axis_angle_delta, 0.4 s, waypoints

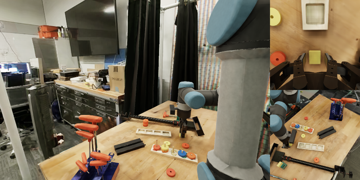R 378 -225 27, 1 0 -100, 54 -84 1, 42. Camera 84 462 465, 68 -69 -24, -71 -70 -2

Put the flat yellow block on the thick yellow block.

position: -0.2 0.0 -0.2; rotation: 0.70 0.71 -0.01 0.4; gripper: 4.2
